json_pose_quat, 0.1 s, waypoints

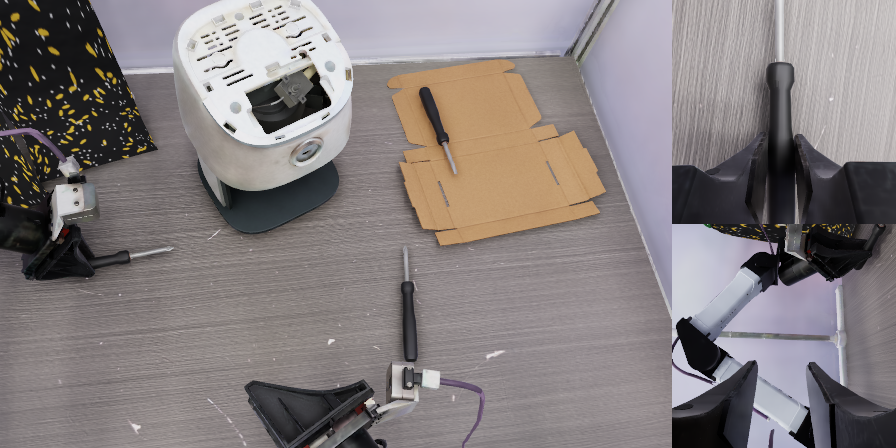R 156 29 200, 82 58 -1, 0 -2 -100, 34. L 385 285 31, 10 -73 -67, -96 -24 12, 20. Camera -2 2 866, 47 -7 -88, -3 -100 7
{"right": {"position": [0.156, 0.029, 0.200], "rotation": [0.620, -0.635, 0.322, -0.329], "gripper": 0.034}, "left": {"position": [0.385, 0.285, 0.031], "rotation": [0.289, 0.736, -0.544, 0.282], "gripper": 0.020}}

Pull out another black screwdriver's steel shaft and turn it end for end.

{"right": {"position": [0.156, 0.029, 0.201], "rotation": [0.625, -0.632, 0.323, -0.326], "gripper": 0.036}, "left": {"position": [0.347, 0.252, 0.110], "rotation": [0.243, 0.766, -0.502, 0.318], "gripper": 0.000}}
